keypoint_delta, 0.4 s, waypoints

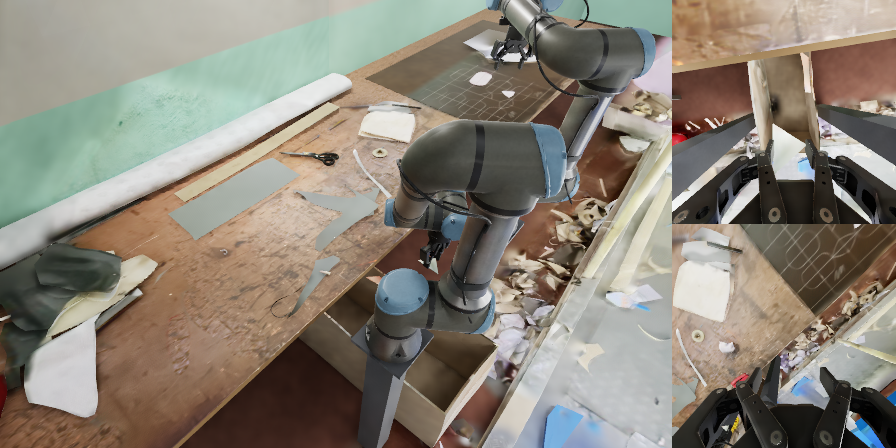R 647 605 1478, 0 100 0, 100 0 7, 87. L 312 969 842, -4 100 -2, 75 4 66, 50. Camera 962, 0 69 72, 100 0 0

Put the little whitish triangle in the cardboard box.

R500500500496500500504500500 L568650489458500470516500526
